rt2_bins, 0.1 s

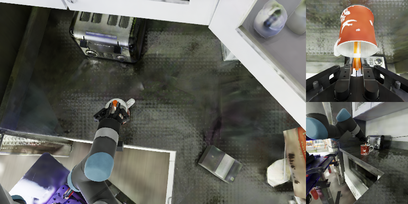R 517 145 121, 64 46 -61, -59 81 0, 15. Camera 444 -97 930, 21 16 -96, 60 -80 0

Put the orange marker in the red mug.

0 128 128 128 128 128 128 242
